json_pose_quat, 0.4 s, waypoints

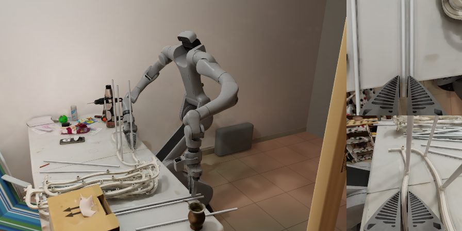R 198 -150 19, 23 66 -71, 94 -33 0, 15. L 214 542 43, 0 0 -100, -29 -96 0, 19. Base. Camera 1039 1577 941, -53 -78 -34, -83 56 0
{"right": {"position": [0.198, -0.150, 0.019], "rotation": [0.219, -0.753, -0.537, -0.312], "gripper": 0.015}, "left": {"position": [0.214, 0.542, 0.043], "rotation": [0.001, 0.989, -0.145, -0.002], "gripper": 0.019}, "base": [0.000, 0.000, 0.000]}

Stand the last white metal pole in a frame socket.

{"right": {"rotation": [0.219, -0.753, -0.536, -0.311], "gripper": 0.008}, "left": {"position": [0.221, 0.542, 0.040], "rotation": [0.002, 0.990, -0.141, 0.000]}}
